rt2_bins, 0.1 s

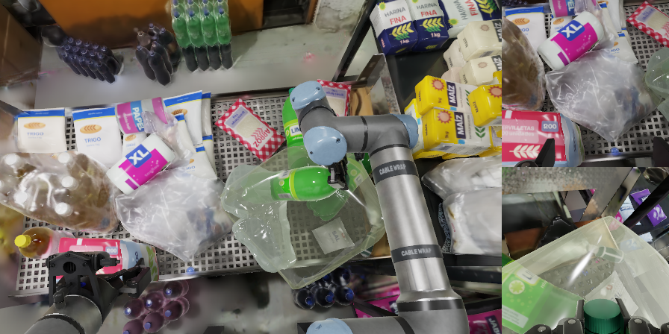R 578 -221 220, -45 -43 -78, -89 31 34, 31. L 379 306 414, 46 0 -89, 0 -100 0, 87. Camera 365 46 1082, 29 -1 -96, -3 -100 0

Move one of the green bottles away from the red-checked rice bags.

0 123 128 127 129 128 123 255 128 128 128 128 128 128 1
